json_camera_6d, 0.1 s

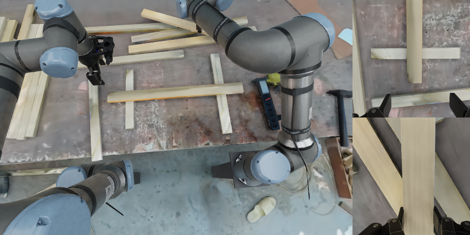R 136 -497 1011, 2 30 95, 35 -90 28, 44. L -295 -174 735, 1 30 95, 8 95 -30, 87. Camera 895, -1 -30 -95
{"right": {"position": [0.136, -0.497, 1.011], "rotation": [-0.938, -0.325, 0.121, 0.347, -0.897, 0.276], "gripper": 0.044}, "left": {"position": [-0.295, -0.174, 0.735], "rotation": [0.997, -0.078, 0.015, 0.079, 0.950, -0.303], "gripper": 0.087}}

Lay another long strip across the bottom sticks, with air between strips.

{"right": {"position": [0.059, -0.416, 0.977], "rotation": [-0.965, -0.244, 0.096, 0.261, -0.922, 0.285], "gripper": 0.004}, "left": {"position": [-0.295, -0.174, 0.734], "rotation": [0.997, -0.078, 0.015, 0.079, 0.950, -0.302], "gripper": 0.088}}
